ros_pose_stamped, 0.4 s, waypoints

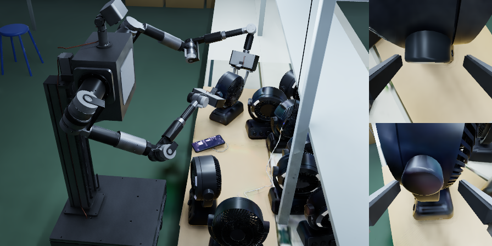R 489 306 175, 42 79 -44, 85 -51 -9, 66. L 597 499 177, -19 -44 -88, -86 51 -7, 68. Camera 501 -1561 1284, -8 82 -56, 99 10 0
right_pose: {position: {x: 0.4888, y: 0.3062, z: 0.1748}, orientation: {x: -0.751, y: -0.398, z: -0.438, w: 0.293}}
right_gripper: {position: 0.0664}
left_pose: {position: {x: 0.5971, y: 0.4993, z: 0.1774}, orientation: {x: 0.470, y: -0.847, z: 0.149, w: 0.196}}
left_gripper: {position: 0.0678}

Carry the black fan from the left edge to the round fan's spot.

right_pose: {position: {x: 0.4891, y: 0.3089, z: 0.1681}, orientation: {x: -0.751, y: -0.398, z: -0.438, w: 0.293}}
right_gripper: {position: 0.0662}
left_pose: {position: {x: 0.5965, y: 0.4982, z: 0.1715}, orientation: {x: 0.468, y: -0.849, z: 0.149, w: 0.194}}
left_gripper: {position: 0.0660}
